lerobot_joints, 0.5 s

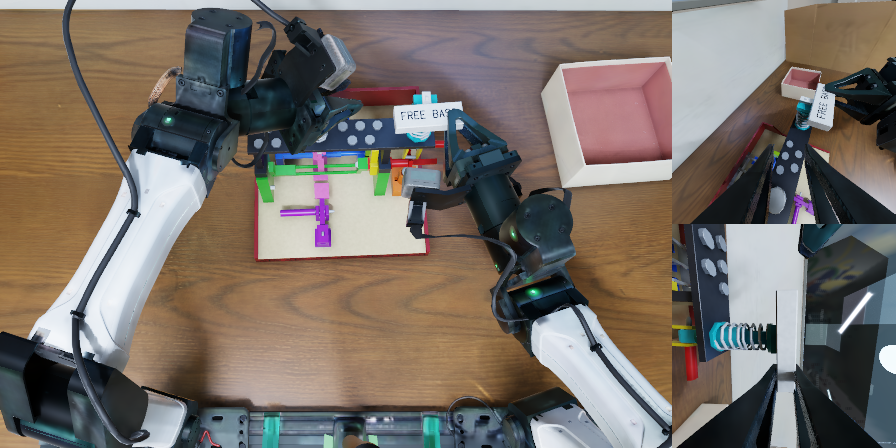R joints 19 66 29 38 -1 -90, 368 -124 283, 94 33 2, -3 2 100, 16. L joints -18 92 84 -27 42 26, 390 11 305, 39 -81 -44, -90 -43 0, 31. Camera 24 27 900, 32 0 -95, 0 -100 0
{"right_j1.pos": 19.3, "right_j2.pos": 66.0, "right_j3.pos": 29.1, "right_j4.pos": 38.2, "right_j5.pos": -0.8, "right_j6.pos": -90.1, "right_grip.pos": 17, "left_j1.pos": -18.1, "left_j2.pos": 91.7, "left_j3.pos": 83.6, "left_j4.pos": -27.2, "left_j5.pos": 41.8, "left_j6.pos": 25.6, "left_grip.pos": 34}

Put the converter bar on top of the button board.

{"right_j1.pos": 18.9, "right_j2.pos": 67.0, "right_j3.pos": 30.8, "right_j4.pos": 36.4, "right_j5.pos": -1.1, "right_j6.pos": -90.0, "right_grip.pos": 0, "left_j1.pos": -18.1, "left_j2.pos": 91.7, "left_j3.pos": 83.6, "left_j4.pos": -27.2, "left_j5.pos": 41.8, "left_j6.pos": 25.6, "left_grip.pos": 34}
